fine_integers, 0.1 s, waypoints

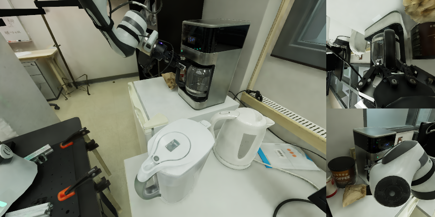R 722 131 177, 62 -64 -46, 72 70 0, 48. Camera 294 -375 414, 41 68 -61, 85 -53 -2
72242,13136,17669,8111,19209,-4916,4777

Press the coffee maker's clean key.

66279,16259,21852,8216,19330,-5012,3408
